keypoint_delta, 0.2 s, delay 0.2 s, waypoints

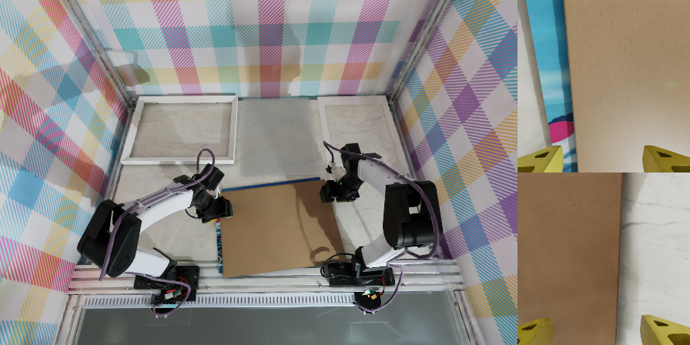R 235 914 408, -25 97 -2, 96 25 13, 47. L -147 914 351, 27 96 2, 95 -27 14, 45. Camera 951, -2 87 50, 100 2 0

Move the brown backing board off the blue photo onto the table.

R501501501499497494490498492 L500499501506499500497502499
